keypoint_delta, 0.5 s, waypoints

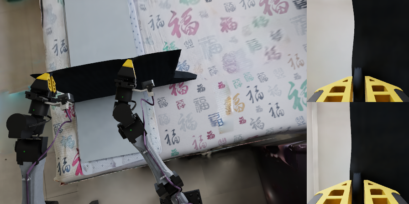R -78 688 291, 17 -23 96, -2 97 24, 9. L -355 691 241, 18 -5 98, 2 100 5, 9. Camera 1200, 1 98 22, 100 -1 0

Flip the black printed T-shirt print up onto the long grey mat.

R497502506494503502493486499 L498496500500484500502501499
